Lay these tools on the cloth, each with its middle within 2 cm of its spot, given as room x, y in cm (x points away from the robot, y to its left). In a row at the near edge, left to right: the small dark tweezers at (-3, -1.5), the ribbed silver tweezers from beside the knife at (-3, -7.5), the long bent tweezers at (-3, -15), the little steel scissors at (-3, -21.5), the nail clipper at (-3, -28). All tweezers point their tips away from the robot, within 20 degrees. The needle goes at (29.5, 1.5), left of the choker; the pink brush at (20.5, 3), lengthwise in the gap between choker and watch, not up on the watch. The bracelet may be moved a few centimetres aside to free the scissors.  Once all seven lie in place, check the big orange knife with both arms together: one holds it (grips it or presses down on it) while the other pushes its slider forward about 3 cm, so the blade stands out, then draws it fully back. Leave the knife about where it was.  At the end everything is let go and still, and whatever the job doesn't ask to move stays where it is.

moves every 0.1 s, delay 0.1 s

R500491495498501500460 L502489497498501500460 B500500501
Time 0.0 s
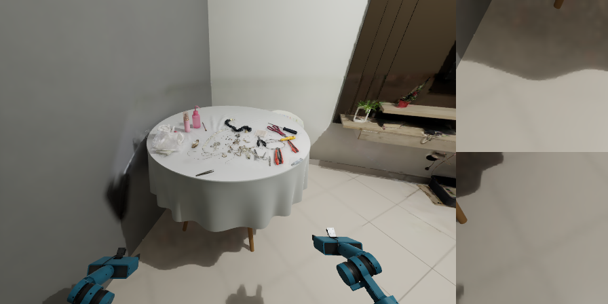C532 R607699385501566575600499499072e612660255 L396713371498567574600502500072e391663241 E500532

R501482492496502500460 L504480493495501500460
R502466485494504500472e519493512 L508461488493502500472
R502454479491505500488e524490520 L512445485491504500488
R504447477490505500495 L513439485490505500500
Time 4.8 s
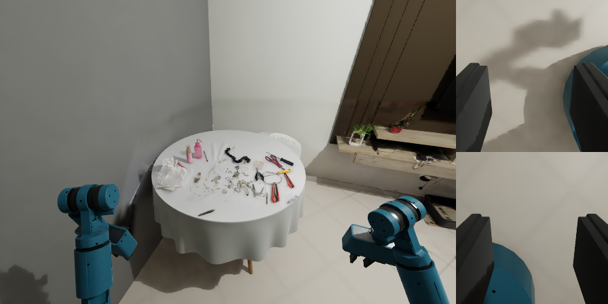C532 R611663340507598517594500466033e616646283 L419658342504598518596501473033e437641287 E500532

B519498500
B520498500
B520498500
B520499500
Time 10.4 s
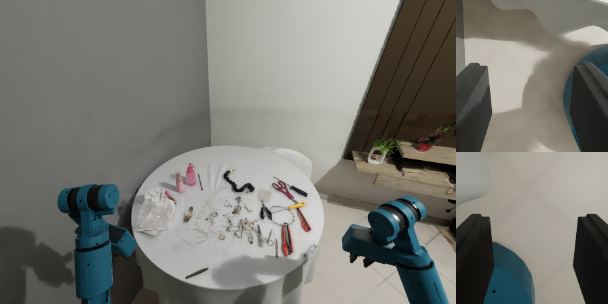C532 R608662344506598517594500466033e613646286 L416658344504598518596501473033e434640290 E500532

B519498501
B519499500
B519499500
B519499501
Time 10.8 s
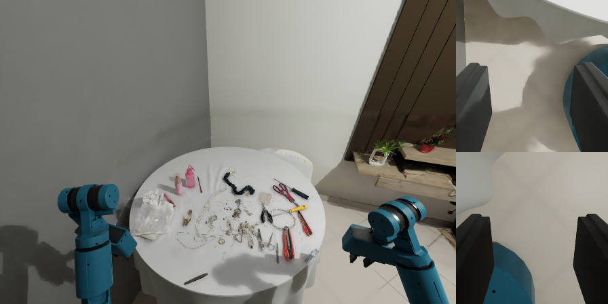C532 R608663341507598517594500466033e613647284 L416659342504598518596501473033e434641288 E500532

B519499501
B519499500
B519498500
B519498500
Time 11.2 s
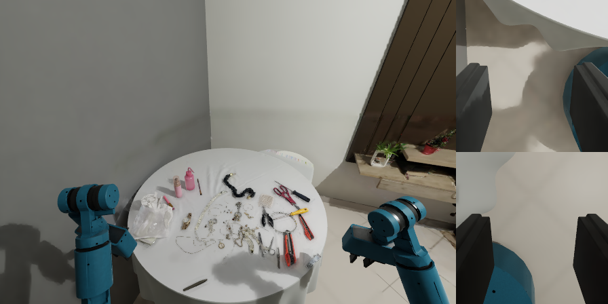C531 R615663340506598517594500467033e620646283 L423658340504598518596501474033e441641286 E500532

B519498500
B519499501
B519499501
B520499500
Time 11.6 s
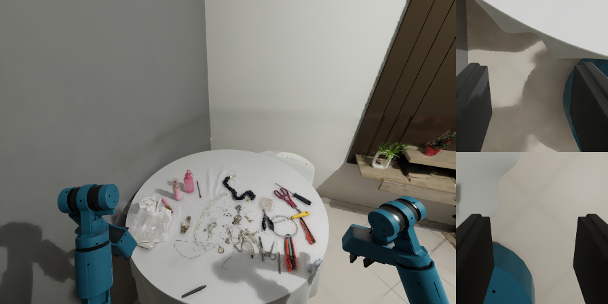C532 R607663341507598517594500466033e612646284 L415658342504598518596501473033e433641288 E500532

B520499500
B520498500
B519498500
B519498500
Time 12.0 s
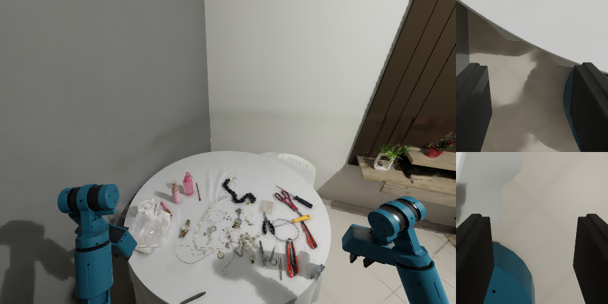C532 R609656343507598517594500466033e614640286 L417652344504598518596501473033e435635290 E500532

B519499501
B519499501
B519499500
B519499500
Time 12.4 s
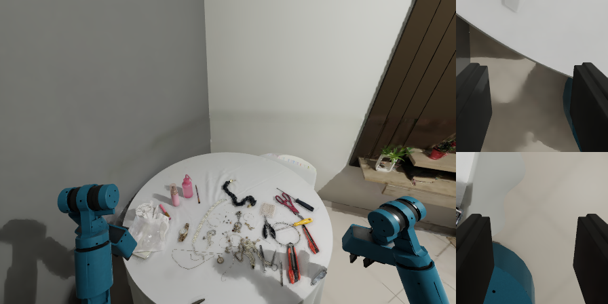C531 R608663342507598517594500466033e613646285 L416658343504598518596501473033e434641289 E500532

B519499500
B519498500
B519498501
B519498501
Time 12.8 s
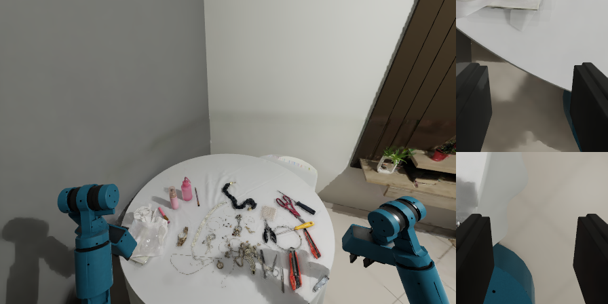C532 R609662340507598517594500465033e613645283 L416658342504598518596501472033e434640288 E500532

B519499500
B519499500
B519499500
B519499500
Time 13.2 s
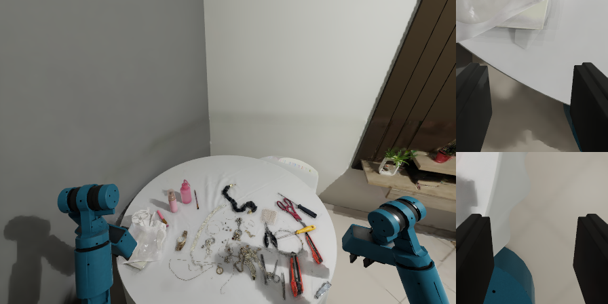C531 R609659346506598517595500468033e615642289 L417654344504598518597501475033e436637290 E500532

B520499501
B520498501
B520498500
B519498500
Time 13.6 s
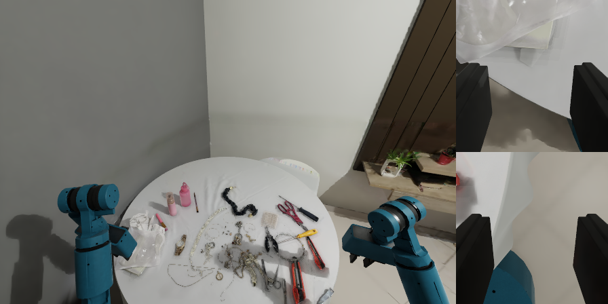C532 R609662340507598517594500466033e613646283 L417658342504598518596501473033e435641287 E500532

B514499500
B509499501
hold
hold
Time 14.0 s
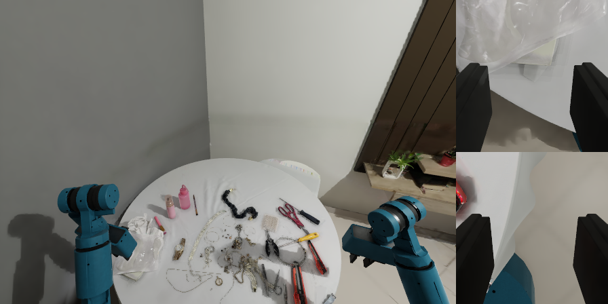C531 R611662338506598517594500466033e616645281 L419658338504598518596501473033e437640284 E500533

hold
E500591
E500591
E500547
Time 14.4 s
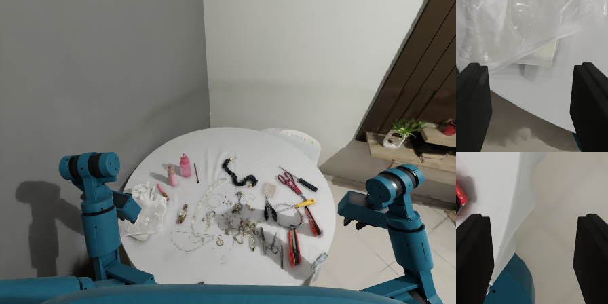C541 R610660340507598517594500466033e614644282 L418656341504598518596501473033e436638287 E500542

E500509
hold
hold
L508502495500504500500
L516505489500507500500
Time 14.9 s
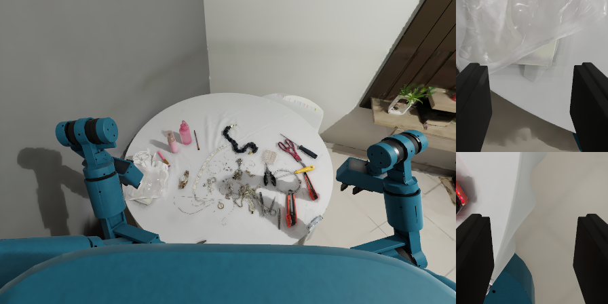C550 R610658336506598518594500466033e615641278 L419654336504598518596501472033e437636281 E500550

R501498498 L531509480497514500500
L522506484499510500500
R500503499 L505500493503502499500
R500506499 L520505483502509499500
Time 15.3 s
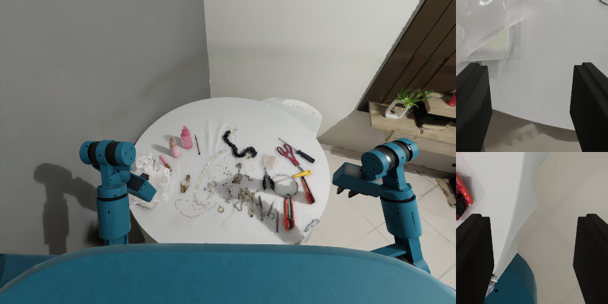C550 R607666336506598518594501465033e613644272 L425667332507598516591500459033e434644268 E500550

R501507499 L540511470501518499500
R501508499 L546513465501521499500
R500509499 L546513465501521499500
R500510499 L548514464501521499500
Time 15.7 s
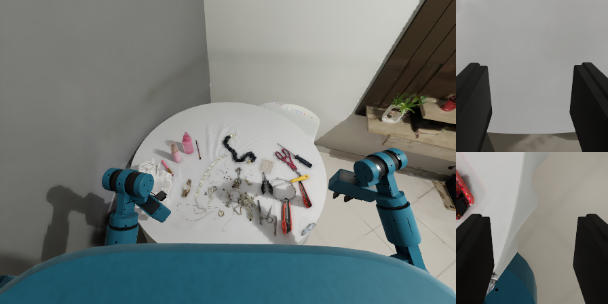C549 R610672340506598517594501466032e616645272 L443679326512598516578501438033e436648255 E500550

R500511501 L548514467501521499500e481505471
R500510501 L547515467500521499500e473506480
R500506499 L544515467500522500500
R500505500 L545515468500521499500
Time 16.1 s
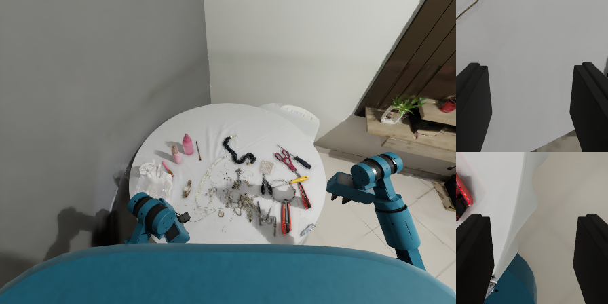C550 R608677339506598517594501465032e614647268 L461689311518598513555501416033e428653243 E500550

R500504501 L533510477500515499500e483505500
R500503500 L522507483500510500500e480505508
L509503493501506501500
L502500498
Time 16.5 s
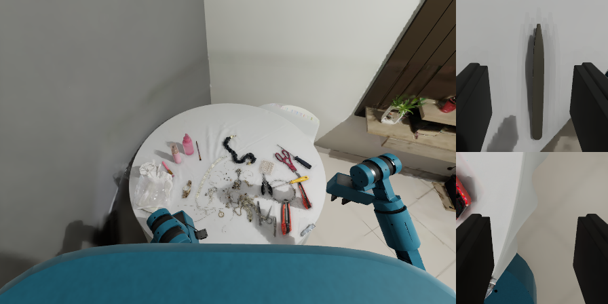C550 R608678339506598517594500465032e614647267 L474693301521597509536500407033e424655241 E500550

hold
hold
L496509498497500505489
L493518496495500510489
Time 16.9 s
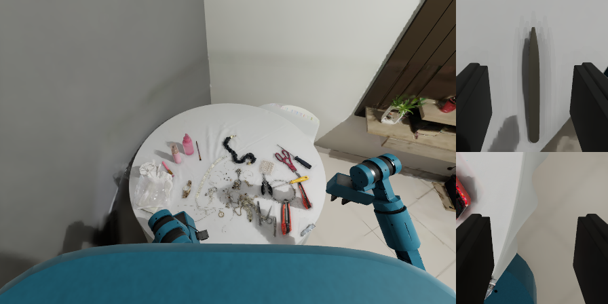C550 R608679339506598517594501465032e614647267 L474694301519598508535500406030e424655242 E500550

L492526497495499512495
L491533496495499513500e495499517
L495526497497500507500e489501514
L497516501
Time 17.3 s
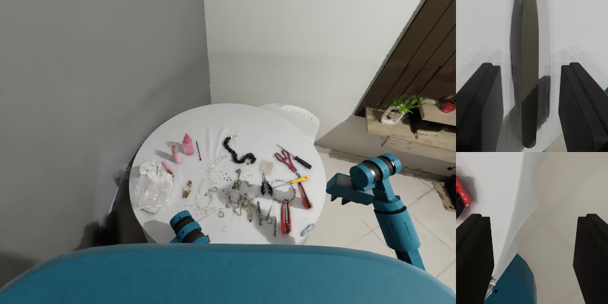C550 R608679339506598517594501465032e614647267 L471705299503600501537500407024e424654246 E500550

L499507500
hold
hold
hold
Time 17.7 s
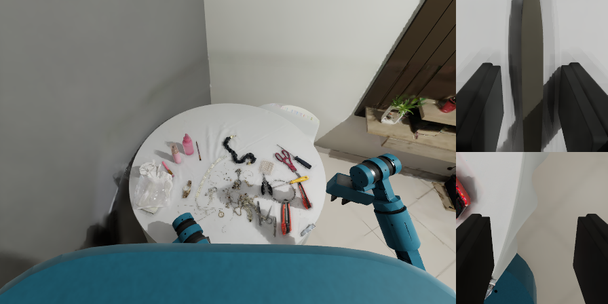C550 R608679339506598517594501465032e614647267 L471708299502600501536500407023e422655247 E500550

L500500500
L500501500
L500502500
L500502500
L500500500
hold
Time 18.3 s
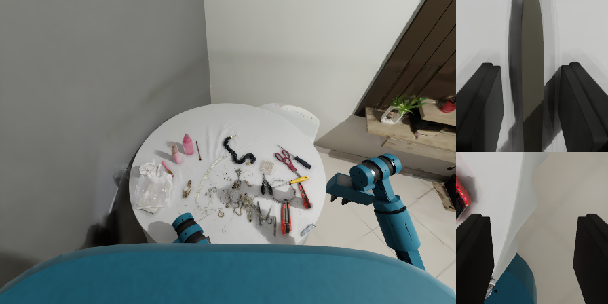C550 R608679339506598517594501465032e614647267 L471708299502600501536500407023e422655247 E500550

hold
hold
L500499500500500500483
L500499500500500500483
L500500500500500500493
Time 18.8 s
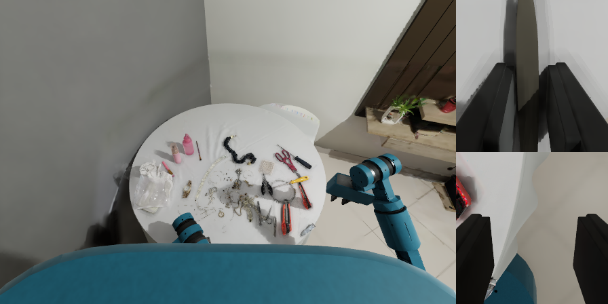C550 R608679339506598517594501465032e614647267 L471708299503600500535499406010e422655247 E500550

hold
hold
hold
L500491500
L500481500
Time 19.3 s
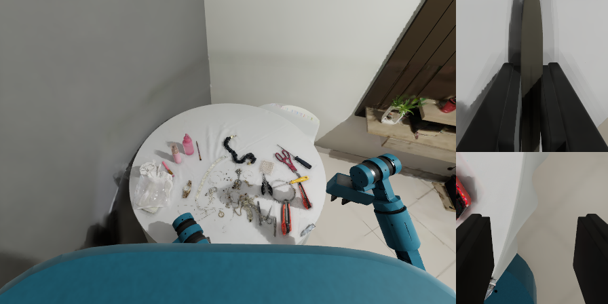C550 R608679339506598517594500465032e614647267 L471708299502600500536499407007e422654247 E500550

L501477500
L501478501
L501488501e498499509
L501497501e495500507
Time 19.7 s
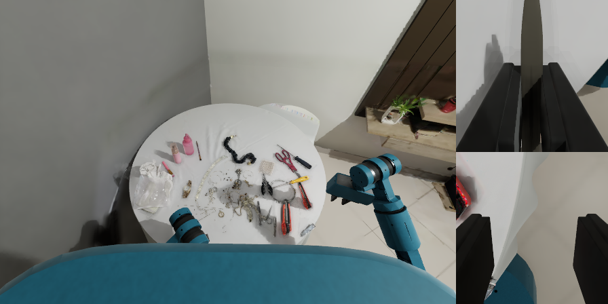C550 R608679339506598517594500465032e614647267 L470700299502600500536499407007e424654249 E500550

hold
hold
hold
L500500502500491500500
L500500504500482500500
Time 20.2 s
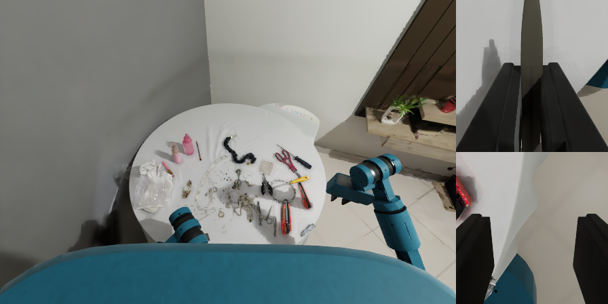C550 R608679339506598517594500465032e614647267 L470699300502600501539500408007e424654250 E500550

L500501508500466500500
L500501512500453500500e518495495
L500501512499450500500e517494499
L499501514500450500500
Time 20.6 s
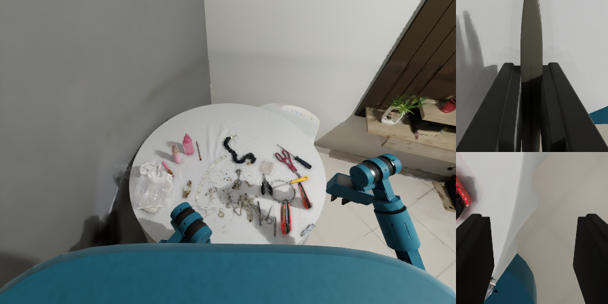C550 R608679339506598517594500465032e614647267 L471700303501600502583500444007e431652246 E500550

L500512510500461500500
L501523506499473500500e497501500
L499520503500486500500e486504505
L499514501
